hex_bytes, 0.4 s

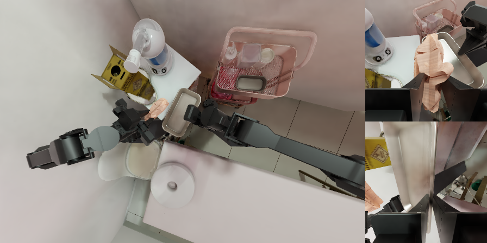R -14 480 -2, -70 71 13, 64 69 -33, 3. L -170 395 15, 57 67 48, 65 -1 -76, 18. Camera 709, -11 99 -4, 99 11 0

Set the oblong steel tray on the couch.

3A09ED96575F552546FFF800800800800800800FFF
